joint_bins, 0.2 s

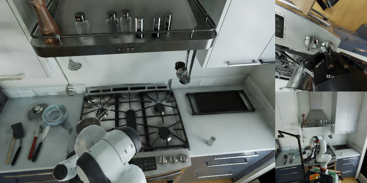R joints 29 15 40 -148 -85 156 102, 144 427 48, 32 16 -93, -68 72 -11, 11. Camera -58 -45 1196, 60 25 -76, 38 -93 -1

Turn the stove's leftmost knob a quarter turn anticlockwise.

126 129 130 128 129 127 49 0
